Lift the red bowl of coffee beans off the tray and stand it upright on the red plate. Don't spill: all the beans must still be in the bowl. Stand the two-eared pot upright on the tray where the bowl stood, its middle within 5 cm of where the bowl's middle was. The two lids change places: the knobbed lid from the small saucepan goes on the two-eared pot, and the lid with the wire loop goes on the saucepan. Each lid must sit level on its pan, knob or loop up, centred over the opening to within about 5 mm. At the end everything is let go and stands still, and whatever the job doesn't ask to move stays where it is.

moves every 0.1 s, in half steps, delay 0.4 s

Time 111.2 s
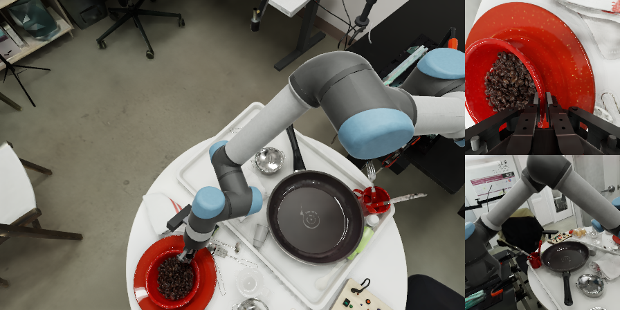C564 R458744274472589465555545570007

R510466514500500500540
R516440522500500500540
R520412530502516494530
R518402535504530489518
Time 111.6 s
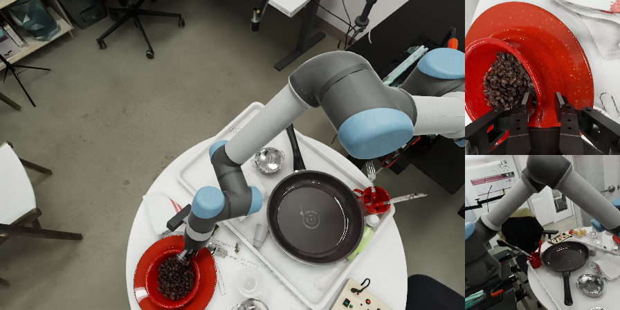C564 R459744274472589465555545571037

R525394553505540485506
R533394566505538485500
R524430548503526491500
R510464520501512496500
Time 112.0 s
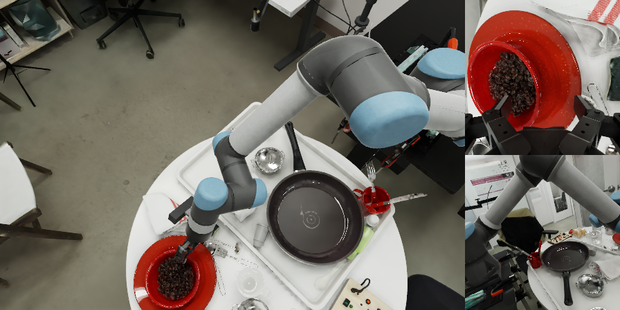C564 R462735279473590467560543568082

R500492500
R500492500
R500492500
R500492500
